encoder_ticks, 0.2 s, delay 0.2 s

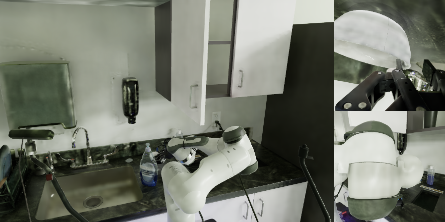R joints 86 -74 -111 -126 -30 166 -82, 632 -118 49, 61 57 -55, -76 61 -22, 36. Camera -717 366 818, 88 -38 -29, -39 -92 0
3031,1209,780,619,1712,3934,1114,36

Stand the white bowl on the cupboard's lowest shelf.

3045,1200,770,642,1699,3937,1105,0
